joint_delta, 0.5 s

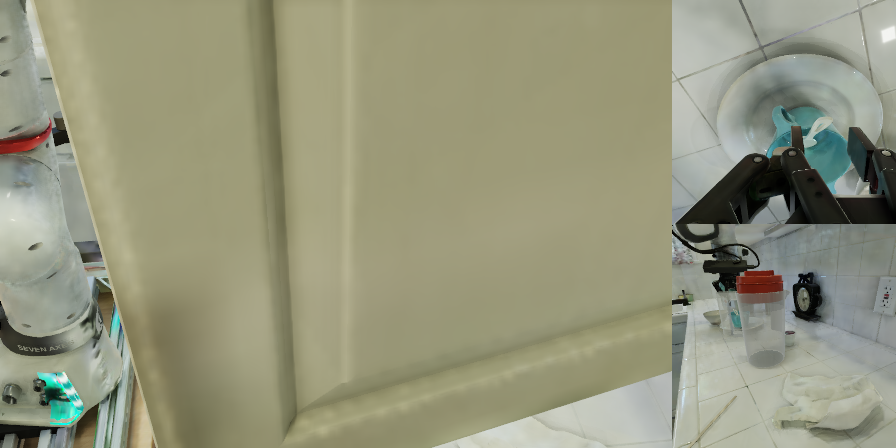R joints 11 4 8 -126 17 139 -59, 537 224 136, 9 24 -97, -92 40 1, 38. Camera 285 -753 829, 10 75 -65, 99 -14 0

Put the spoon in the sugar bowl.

R515546504478505582520499
